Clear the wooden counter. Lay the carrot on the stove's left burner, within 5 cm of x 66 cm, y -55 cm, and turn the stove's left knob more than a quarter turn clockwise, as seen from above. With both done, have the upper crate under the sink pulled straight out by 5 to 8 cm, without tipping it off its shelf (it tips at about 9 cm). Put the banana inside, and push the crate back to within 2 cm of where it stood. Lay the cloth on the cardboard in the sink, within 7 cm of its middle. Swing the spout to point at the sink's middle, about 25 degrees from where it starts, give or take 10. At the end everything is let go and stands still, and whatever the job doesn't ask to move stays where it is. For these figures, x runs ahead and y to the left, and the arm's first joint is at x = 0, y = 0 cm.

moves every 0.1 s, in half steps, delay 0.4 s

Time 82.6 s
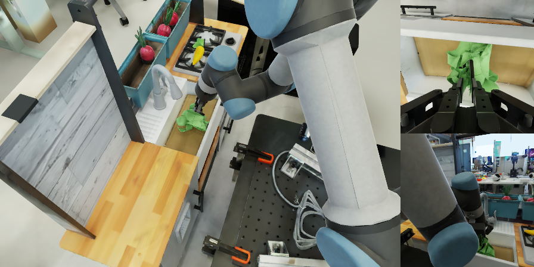C557 R495706413475595519474513404012

R486528482495502493490
R487528481495504493490
R486528482494504495490
R489528482494504495490
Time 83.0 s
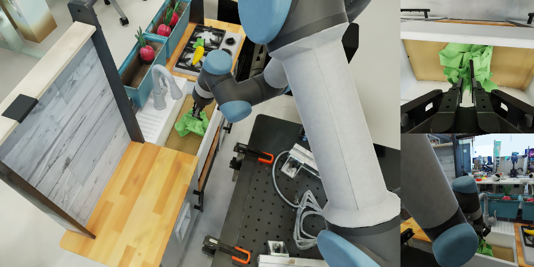C557 R493710410478596516473510404012

R490526484495502496490
R490528481495502493490
R492530479494502495490
R493536475492504493490
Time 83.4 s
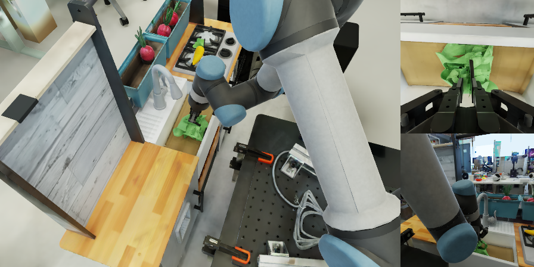C557 R491714408481597514472508404012

R495540472494502495490
R496544468492502493490
R500500500500500500490
R500500500
